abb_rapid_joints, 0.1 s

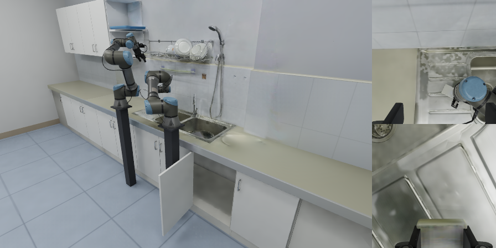R joints 139 -23 54 -123 -90 -192, 441 341 785, 0 0 -100, -88 48 0, 48. L joints -46 -55 -109 -85 72 41, 380 439 1341, 48 0 -88, -1 -100 0, 87. Camera -1088 -1492 1600, 69 61 -39, 66 -75 0
T_ROB_R: MoveAbsJ [139.1,-23.2,54.4,-122.7,-90.4,-192.3], vmax, fine, tool0;
T_ROB_R: g_MoveTo 47.6;
T_ROB_L: MoveAbsJ [-45.8,-55.0,-109.2,-85.1,71.8,41.1], vmax, fine, tool0;
T_ROB_L: g_MoveTo 87.1;

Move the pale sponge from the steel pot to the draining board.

T_ROB_R: MoveAbsJ [141.1,-21.4,50.6,-120.7,-90.5,-192.8], vmax, fine, tool0;
T_ROB_R: g_MoveTo 7.9;
